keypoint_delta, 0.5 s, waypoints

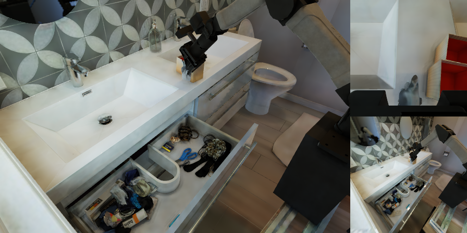R 69 449 840, -47 79 40, 65 -1 76, 24. Camera 535, 0 64 77, 100 0 0

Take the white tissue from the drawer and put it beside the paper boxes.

R502509503503500502496500496
